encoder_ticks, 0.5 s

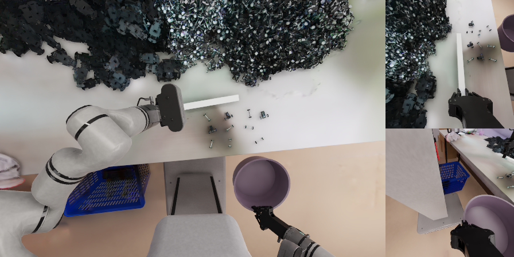R joints -63 99 -96 -102 -105 -71 49, -60 -222 7, 10 51 -86, 98 -19 0, 2. L joints -43 -108 112 79 131 86 -144, 325 80 45, 4 -23 -97, -99 -15 0, 19. Camera 363 7 628, -17 0 -99, -2 -100 1
1333,3171,953,886,852,1239,2605,2,1560,815,3321,2948,3541,3026,412,19

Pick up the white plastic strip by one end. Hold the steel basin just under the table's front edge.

1376,3203,937,973,835,1271,2569,0,1561,811,3323,2940,3543,3019,416,0
